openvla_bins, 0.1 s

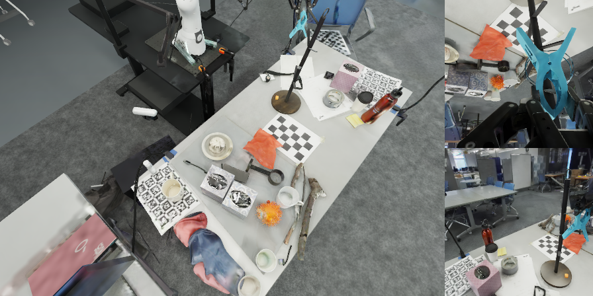R 351 -574 953, 8 94 34, 100 -6 -6, 32. Camera 1028, 0 -45 -89

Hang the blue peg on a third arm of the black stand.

129 130 128 128 128 128 1
